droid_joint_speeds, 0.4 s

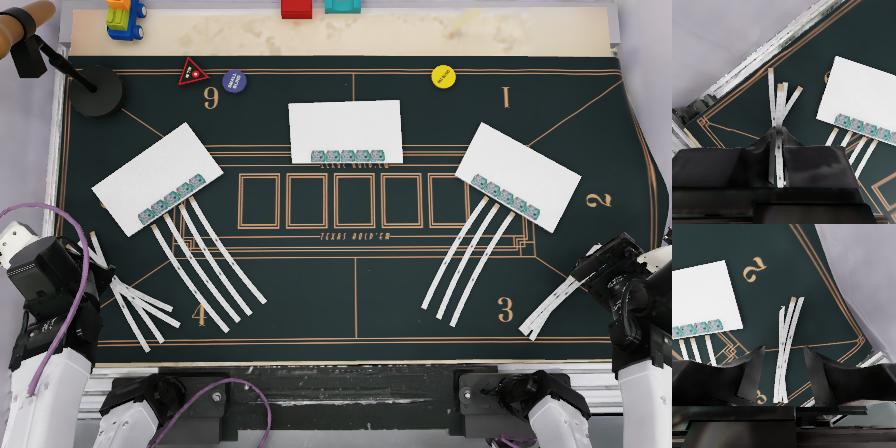R joints -33 61 29 -19 5 8, 213 -453 73, 48 -42 -77, -67 -74 -1, 65. L joints 21 65 27 -16 -21 -26, 224 440 62, 38 52 -77, 81 -59 0, 8. Camera 209 17 813, 12 -1 -99, -1 -100 1

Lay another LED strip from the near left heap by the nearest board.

[0.00, 0.00, 0.00, 0.00, 0.00, 0.00, 0.30, -0.01, 0.00, -0.01, 0.02, -0.02, 0.00, 0.99]
